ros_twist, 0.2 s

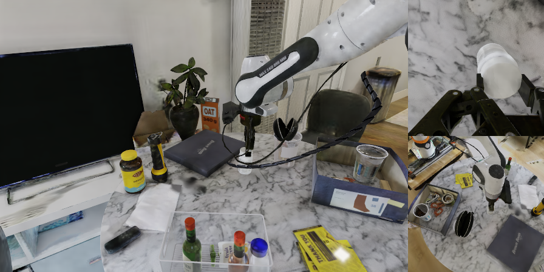R 729 -58 139, 2 2 -100, 63 -78 -1, 46. Camera 280 603 606, 64 -62 -45, -71 -71 -3

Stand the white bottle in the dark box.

twist: {linear: {x: -0.026, y: -0.035, z: 0.242}, angular: {x: -0.01, y: 0.00, z: -0.01}}
gripper: {position: 0.006}
